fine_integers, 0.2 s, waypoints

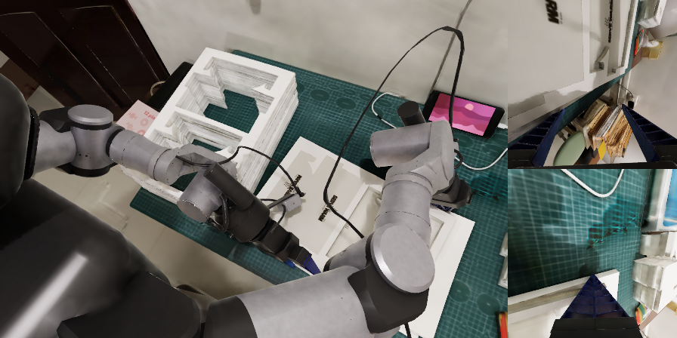R 467 -497 19, 16 -46 -88, -2 -89 46, 0. L 197 -270 55, -8 -75 -66, -4 -66 75, 103. Camera 105 -329 798, 31 33 -89, 47 -87 -16
46676,-49688,1897,26548,289,2221,0,19653,-27007,5477,22880,-845,-675,10340

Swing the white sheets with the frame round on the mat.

44656,-50857,1397,26953,-266,1916,0,20926,-26917,5490,22923,-506,-277,10340
